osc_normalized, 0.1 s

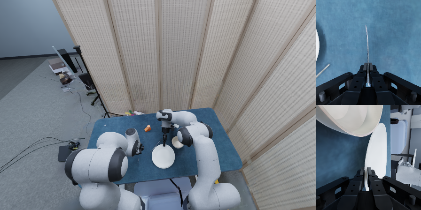R 455 -25 41, -81 14 -56, -55 10 83, 5. L 367 211 75, -1 -1 -100, -15 99 0, 3. Camera -114 17 1136, 71 0 -71, -2 -100 -3

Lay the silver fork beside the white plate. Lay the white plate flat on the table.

[0.004, 0.001, -0.009, 0.000, 0.000, 0.000, 0.59, -0.024, -0.081, 0.001, 0.003, 0.002, -0.002, 1.00]
